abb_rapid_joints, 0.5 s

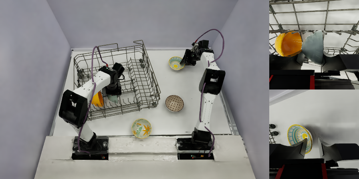R joints -11 147 130 -40 -25 4, 589 -329 43, 56 34 -76, 0 -91 -42, 42. L joints -27 96 75 -63 -13 -37, 273 188 110, 19 16 -97, 18 -98 -12, 54. Camera -172 46 966, 50 0 -87, -1 -100 0
T_ROB_R: MoveAbsJ [-11.0,146.9,129.9,-40.5,-25.0,4.3], vmax, fine, tool0;
T_ROB_R: g_MoveTo 41.8;
T_ROB_L: MoveAbsJ [-27.5,96.2,75.0,-62.9,-13.2,-36.6], vmax, fine, tool0;
T_ROB_L: g_MoveTo 54.4;

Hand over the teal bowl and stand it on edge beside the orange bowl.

T_ROB_R: MoveAbsJ [-10.9,146.8,129.8,-40.4,-25.0,4.4], vmax, fine, tool0;
T_ROB_R: g_MoveTo 0.0;
T_ROB_L: MoveAbsJ [-27.4,96.4,75.3,-63.1,-13.2,-36.6], vmax, fine, tool0;
T_ROB_L: g_MoveTo 67.2;
